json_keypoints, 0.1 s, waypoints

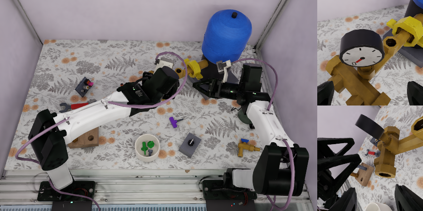R 321 -172 251, 37 89 -27, 48 -43 -77, 38. L 344 -46 255, 80 -24 -56, -29 -96 -1, 75. Camera -161 4 956, 49 -4 -87, -1 -100 4
{"right": {"points": [276.1, -278.4, 283.2, 306.9, -159.3, 273.0, 334.5, -184.3, 228.7]}, "left": {"points": [248.7, -17.4, 321.4, 330.2, -91.9, 254.5, 358.1, -0.8, 255.0]}}

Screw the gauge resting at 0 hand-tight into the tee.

{"right": {"points": [276.2, -278.0, 283.7, 306.8, -158.8, 273.0, 334.8, -184.6, 227.9]}, "left": {"points": [249.9, -29.4, 327.8, 340.9, -96.0, 264.9, 360.3, -2.4, 266.5]}}
